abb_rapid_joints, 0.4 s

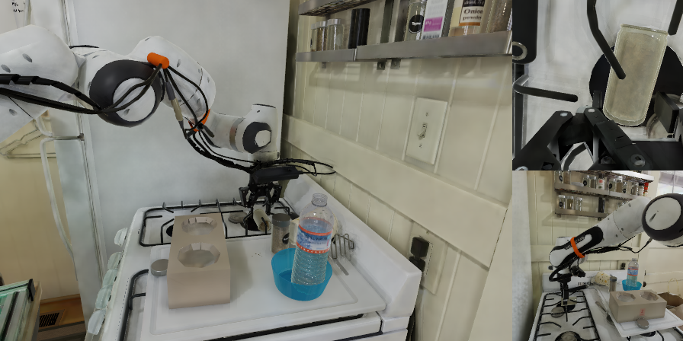R joints 12 55 13 -69 -12 123 -60, 708 269 31, 0 0 -100, -100 7 0, 54. Camera 270 -532 482, 44 84 -32, 89 -45 4
MoveAbsJ [12.1,55.2,13.0,-69.4,-12.2,122.9,-60.3], vmax, fine, tool0;
g_MoveTo 53.9;

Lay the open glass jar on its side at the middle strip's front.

MoveAbsJ [12.1,54.9,12.9,-70.1,-12.1,123.3,-59.7], vmax, fine, tool0;
g_MoveTo 54.0;
